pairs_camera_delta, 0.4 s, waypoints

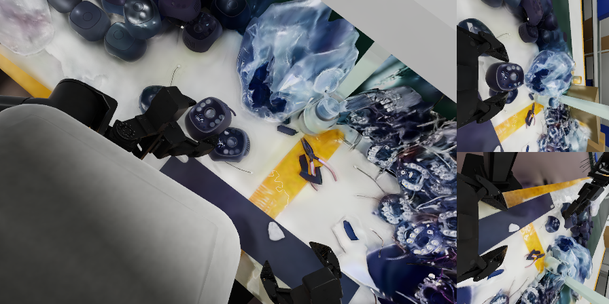R 124 205 791, -24 -44 86, 93 -37 7, 92. L -46 -73 827, 59 -26 76, 57 81 -16, 83. Camera 885, 0 -18 -98

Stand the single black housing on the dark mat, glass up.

R: position x=-3 y=-1 z=+1 rotation rx=+0.1 ry=-0.3 rz=+0.3 | L: position x=-12 y=+61 z=-9 rotation rx=+0.2 ry=+4.7 rz=+30.1 grip=-23
